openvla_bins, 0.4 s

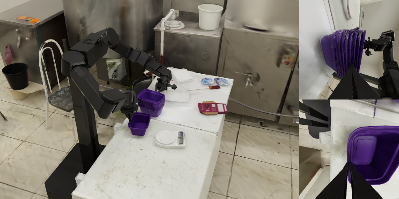R -120 119 1874, 0 82 57, 99 9 -13, 6. L 47 -44 2048, -47 74 -47, -18 -61 -77, 0. Camera 1240, 0 -83 -56

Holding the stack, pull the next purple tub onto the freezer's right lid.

128 131 129 127 128 128 0 128 128 128 128 128 128 0
